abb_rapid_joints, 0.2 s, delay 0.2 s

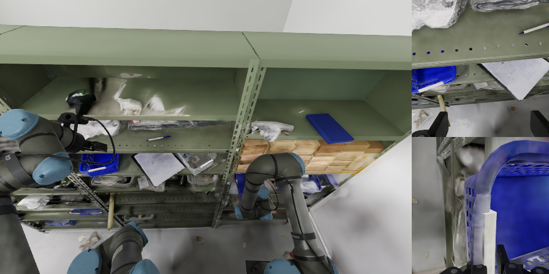R joints -82 -158 -120 32 84 -88, 549 -436 121, 41 -3 -91, 91 10 41, 13. L joints -46 -53 -110 -86 71 41, 373 406 811, 49 -1 -87, -1 -100 0, 88. Camera -61 -56 1361, 70 0 -72, 4 -100 3
T_ROB_R: MoveAbsJ [-82.1,-158.5,-120.5,32.1,83.5,-88.3], vmax, fine, tool0;
T_ROB_R: g_MoveTo 12.8;
T_ROB_L: MoveAbsJ [-45.6,-53.4,-110.0,-85.7,71.3,41.0], vmax, fine, tool0;
T_ROB_L: g_MoveTo 87.6;

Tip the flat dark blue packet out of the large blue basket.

T_ROB_R: MoveAbsJ [-80.9,-159.3,-120.0,32.7,82.8,-87.0], vmax, fine, tool0;
T_ROB_R: g_MoveTo 0.0;
